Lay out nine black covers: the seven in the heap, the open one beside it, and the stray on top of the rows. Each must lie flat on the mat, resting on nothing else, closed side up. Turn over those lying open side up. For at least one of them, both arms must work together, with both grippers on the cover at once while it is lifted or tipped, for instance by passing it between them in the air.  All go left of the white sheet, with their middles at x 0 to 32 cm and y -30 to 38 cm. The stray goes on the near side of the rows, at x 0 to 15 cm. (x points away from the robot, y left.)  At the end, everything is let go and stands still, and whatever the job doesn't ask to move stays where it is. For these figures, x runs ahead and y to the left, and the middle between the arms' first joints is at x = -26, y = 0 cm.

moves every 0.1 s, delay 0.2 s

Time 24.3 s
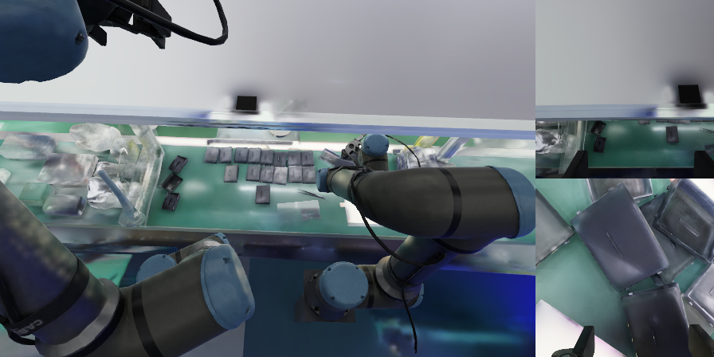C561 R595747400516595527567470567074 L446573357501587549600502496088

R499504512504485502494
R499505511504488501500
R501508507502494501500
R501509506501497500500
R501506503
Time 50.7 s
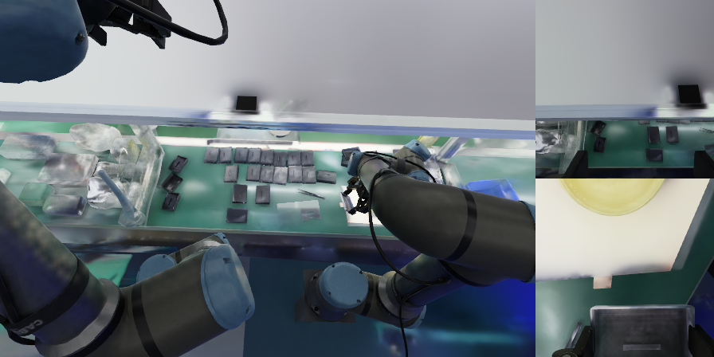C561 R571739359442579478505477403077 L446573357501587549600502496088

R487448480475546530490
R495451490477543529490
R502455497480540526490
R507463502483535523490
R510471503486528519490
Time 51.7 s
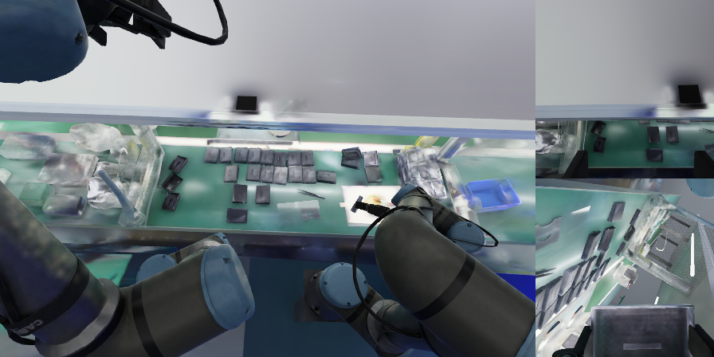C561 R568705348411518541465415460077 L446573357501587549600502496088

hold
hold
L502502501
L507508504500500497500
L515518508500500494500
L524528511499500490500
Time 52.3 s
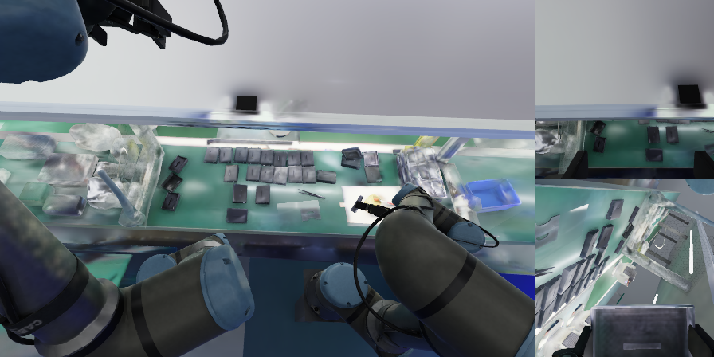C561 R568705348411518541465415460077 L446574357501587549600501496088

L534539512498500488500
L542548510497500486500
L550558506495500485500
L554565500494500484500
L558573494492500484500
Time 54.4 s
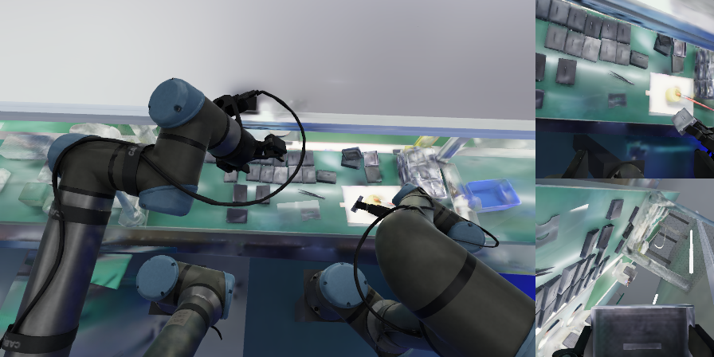C561 R568705348411518541465415460077 L501647345546586521587452508088

L567592470467500482500
L563592454465499483500
L552582444466498486500
L537564446471498490500
L522540461481499494500
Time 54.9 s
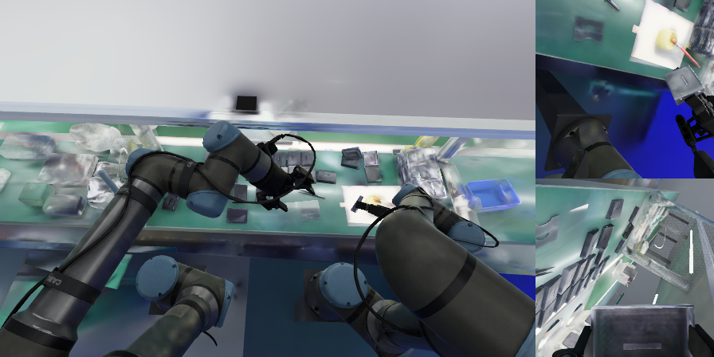C561 R568705348411518541465415460077 L528686331567573482573442535088

L509517482491500497500
L502504495
hold
hold
hold
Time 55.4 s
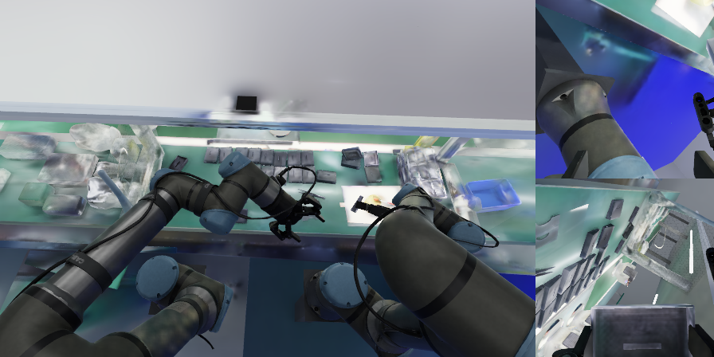C561 R568705348411518541465415460077 L533696321570565471570445545088

L505500504499500499500
L517501514495499496500
L532505526491498492500
L540509532488497490500
L537512529488498490500
L526509520491499493500
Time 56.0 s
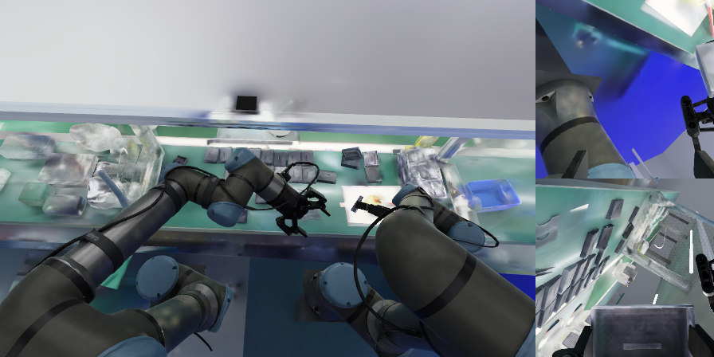C561 R568705348411518541465415460077 L542698328576556467565444552088

L513505509496499496500
L504501502
hold
hold
hold
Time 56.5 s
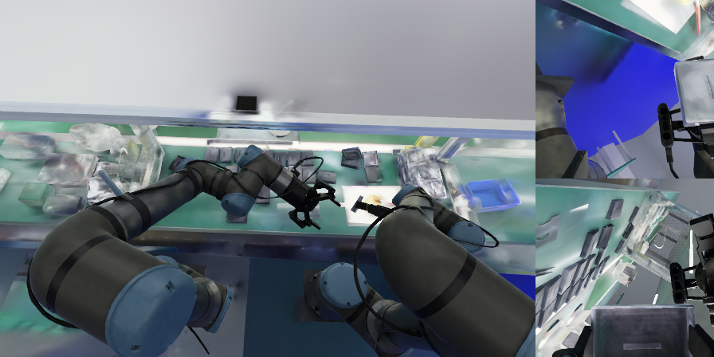C561 R568705348411518541465415460077 L548700333579549464560444557088

L505499506499500499500
L516499521495500496500
L529501539491499493500
L536506550489498490500
L534510549490497491500
L524510536492498493500
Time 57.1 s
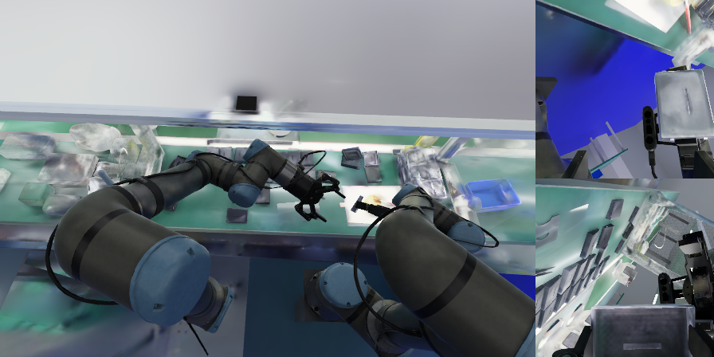C561 R568705348411518541465415460077 L557700344583540461556446563088

L512505518496499497500
L503502505
hold
hold
hold
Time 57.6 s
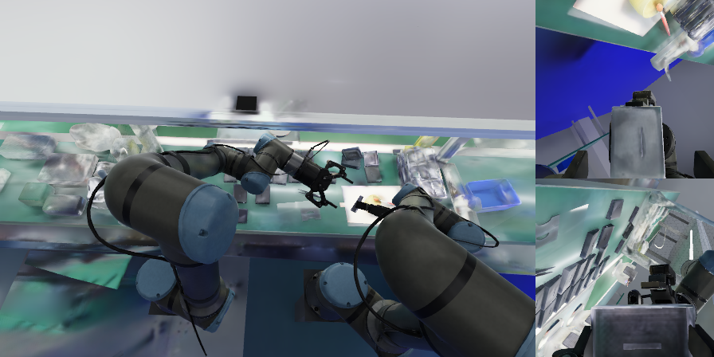C561 R568705348411518541465415460077 L563703353586532460551447568088

L504502498500500500493
L508503497500500500493
L512505494500501500485
L512505494499501500492
L508503496500501500492
L508502497
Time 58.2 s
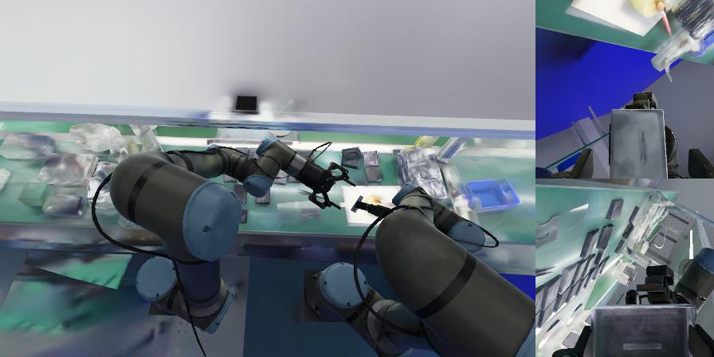C561 R568705348411518541465415460077 L566704351586532459552447567073

L508502497
L508502497
L507503497
L507503497
L507503497
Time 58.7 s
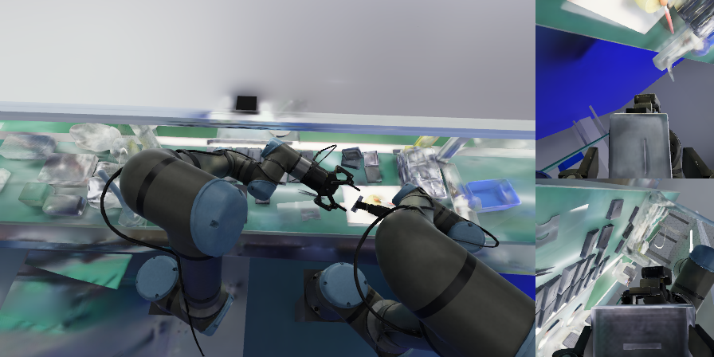C561 R568705348411518541465415460077 L569705350586532459552447567073

L504501499500500499474
L501500500500500499474
L500499500499500499475
L500500500499500500492
L500500500500500500493
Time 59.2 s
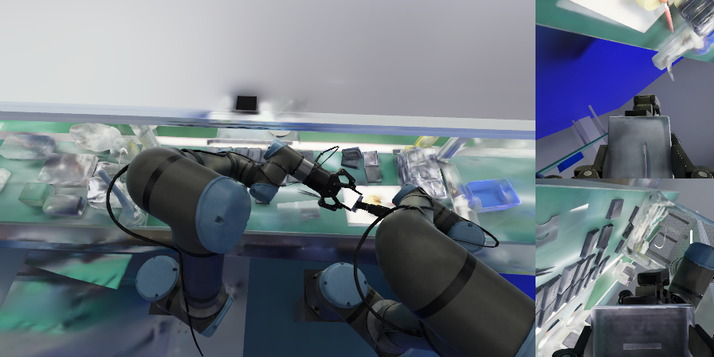C561 R568705348411518541465415460077 L571706349586531459551447567054

L500500500500500500493
L500500500500500500493
hold
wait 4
R500500500500500500514
R500499500500500500510
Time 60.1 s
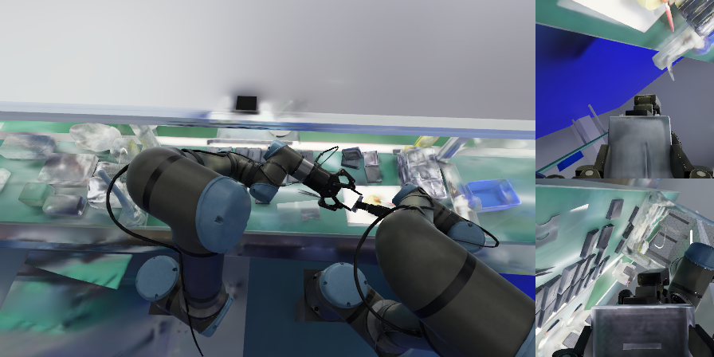C561 R568705348411518541465415460077 L571706349586531459551447567054

R500499500500500500510
hold
R503496499 L497497502
R505493498 L495493503
R508490497 L492490504
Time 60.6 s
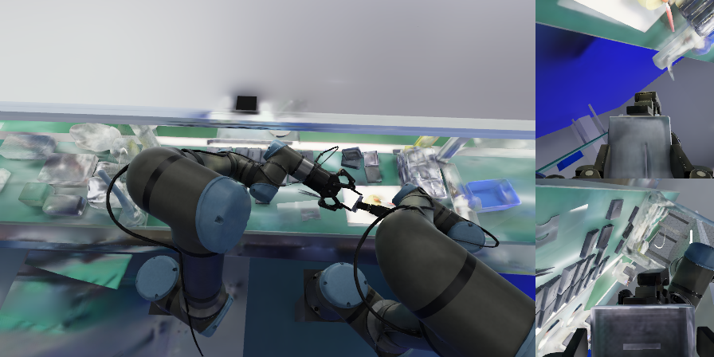C561 R568705348411518541465415460087 L571706349586531459552447568054

R508490496 L492488504
R509490496 L492489504
R508490496 L493489504
R505494498 L495493502
R502497499 L498496502
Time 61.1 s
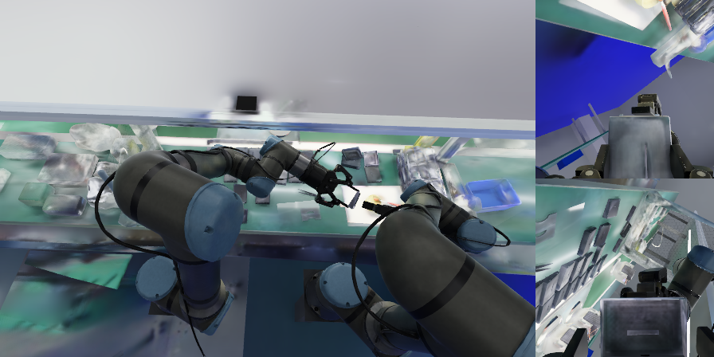C561 R572700347411518541465415460087 L567701350586531459552447568054

hold
hold
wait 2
L498502501502500501490
L493508503505500502490
L485517507511500504490
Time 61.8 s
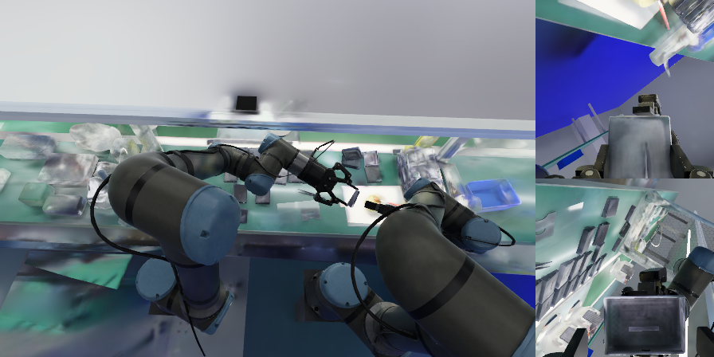C561 R572700347411518541465415460087 L567701351586532459552447567054

L476526511517499506490
L467534516522499509490
L457539520526500512490
L448543525528501515490
L439545528531502517490
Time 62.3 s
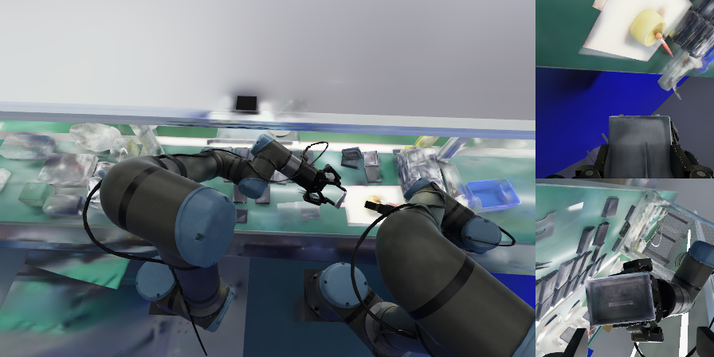C561 R572700347411518541465415460087 L555713357582550471557437552054

L432546531532502520490
L423543532532503523490
L416539533531503525490
L409533531529504527490
L405527528526504529490
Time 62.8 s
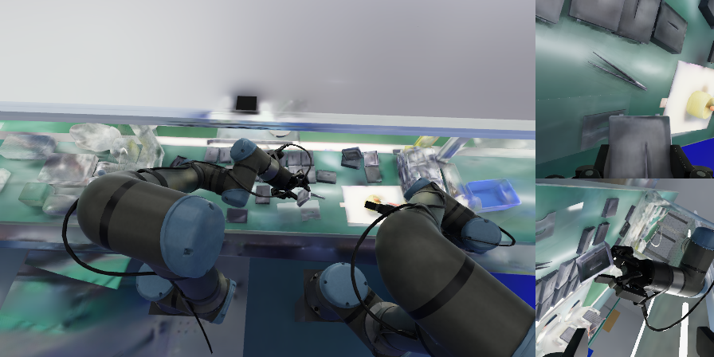C561 R572700347411518541465415460087 L524732371560580500579441518054

L403520523523503531490
L404514517520502531490
L408507511517502530490
L414502506513502528490
L422497501510501526490
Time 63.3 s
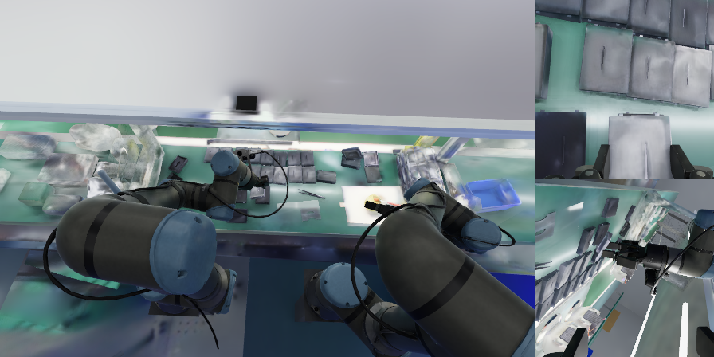C561 R572700347411518541465415460087 L482742382520593531598480498054

L432495497508500523490
L445493495506500519490
L460494495503500514490
L476496496501500509490
L489498498501500504490
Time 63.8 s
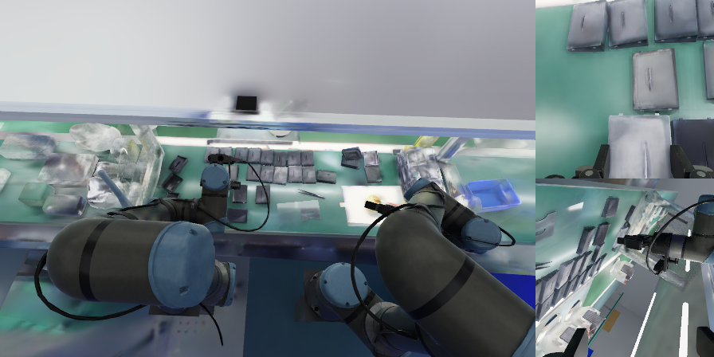C561 R572700347411518541465415460087 L453740381489590542599514496054

L497500499
hold
hold
hold
R499502501502498497500
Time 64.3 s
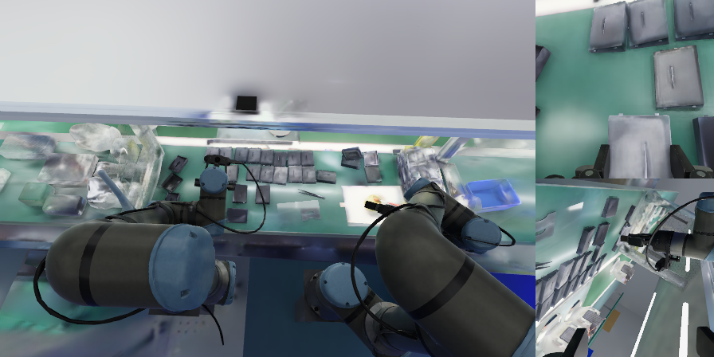C561 R572700347411518541465415460087 L450739381486589543598517497054

R496506502508492492500
R492513505517484484500
R489520507527475478500
R489527512535469473500
R489531517540463471500
R491532523543460471500
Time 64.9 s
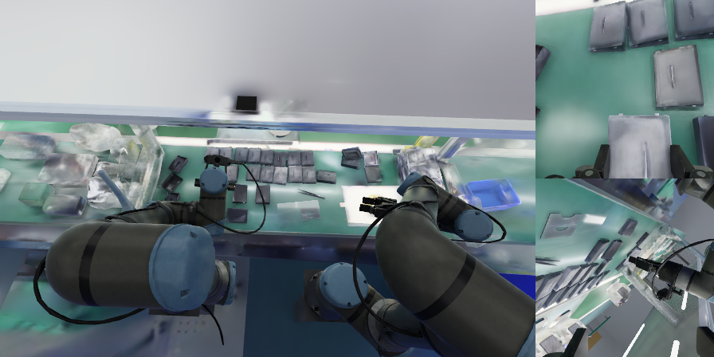C561 R569706349408532524461442429087 L450739381486589543598517497054

R492531528544458473500
R494528533544458475500
R494524535540461478500
R494519534534466482500
R494514528526473487500
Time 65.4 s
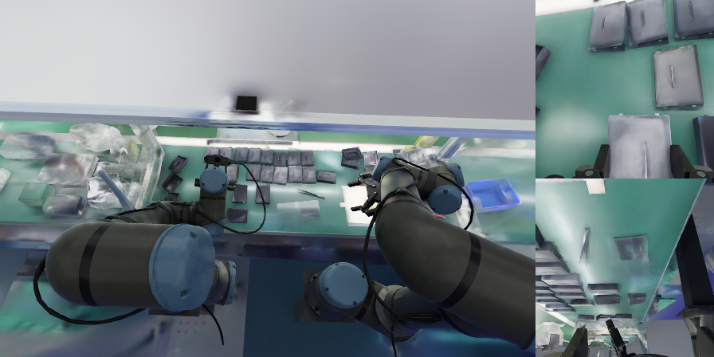C561 R566719362423563501509512401087 L450739381486589543598517497054

R496508519516483492500
R498503509507492496500
R499501502
hold
hold
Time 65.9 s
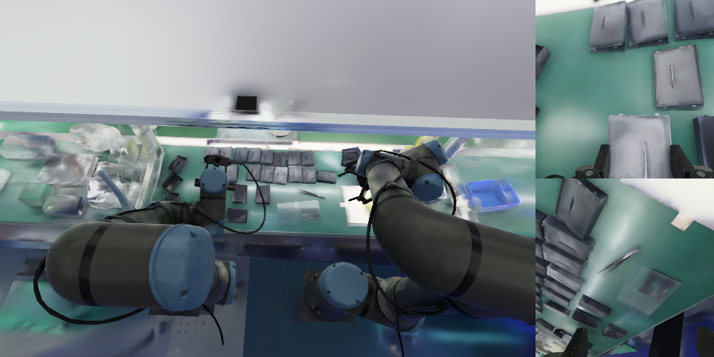C561 R565722370432573499536532412087 L450739381486589543598518497054

hold
R501503502502499500500
R505509507506495497500
R510517515512489493500
R516525524517483487500
R521531534522478484500
R525534542525474481500
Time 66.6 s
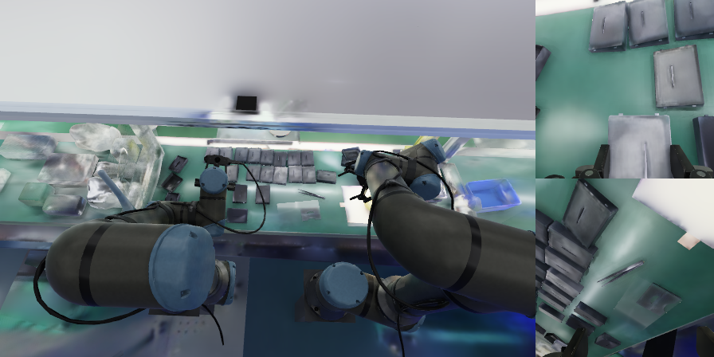C561 R567726373436577500545538419087 L450739381486589543598518497054

R527534548527471479500
R528532553528470477500
R529529557527469475500
R528525558526470474500
R525519556524472474500
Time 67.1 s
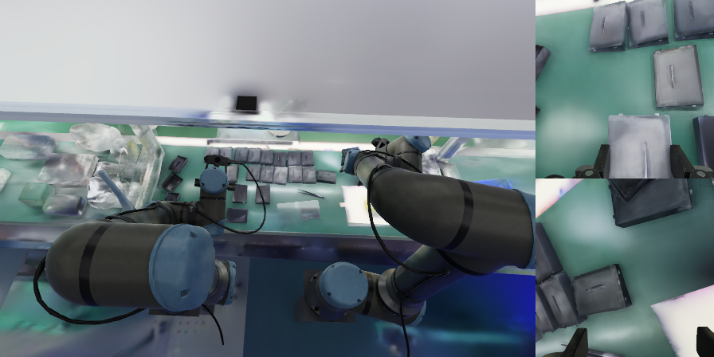C561 R580742395465592515587538470087 L450739381486589543598518497054

R522513552522475476500
R518509545518478478500
R514505538514482481500
R510503528510487485500
R506502518506492491500
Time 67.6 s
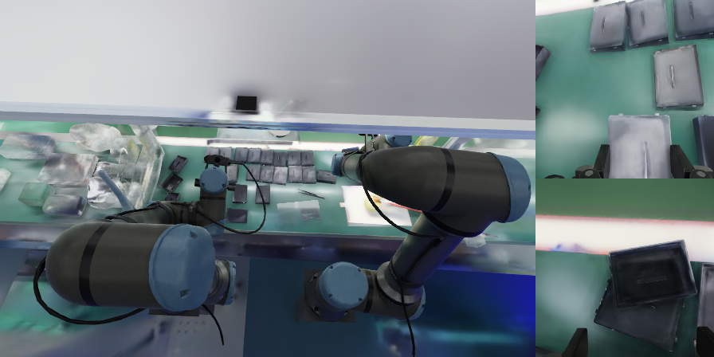C561 R590747416489593535599508511087 L450739381486589543598518497054

R503502508503497496500
R500501502
hold
hold
hold
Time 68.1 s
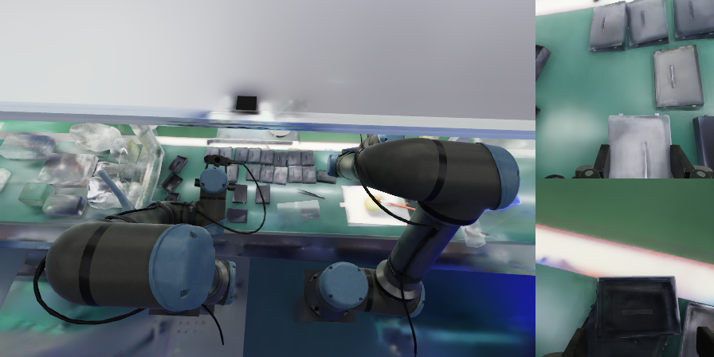C561 R592747422496591542598495520087 L450739381486589543598518497054

hold
L500505500
L499510501
L499515501
L499516502
R500501503502500502500 L499517502
R499502506504499504500 L499517503
